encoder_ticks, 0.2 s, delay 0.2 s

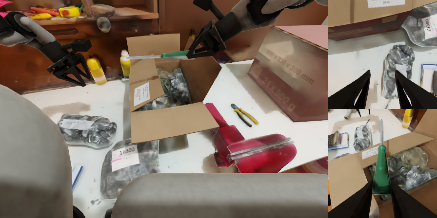R joints -80 60 -56 -114 67 38 -42, 477 -23 342, 16 74 -66, 97 -24 -3, 31. L joints -69 79 -57 -89 26 -3 -85, 470 344 249, 0 -42 -91, -100 0 -1, 45. Torso joints 702. Base. Camera 63 60 517, 70 0 -72, 0 -100 0
1137,2735,1412,749,2814,2485,1566,31,1262,2948,1404,1038,2342,2012,1084,45,702,0,0,2048

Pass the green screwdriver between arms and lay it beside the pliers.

1156,2832,1446,717,2814,2481,1528,0,1262,2948,1404,1038,2342,2012,1084,45,702,0,0,2048
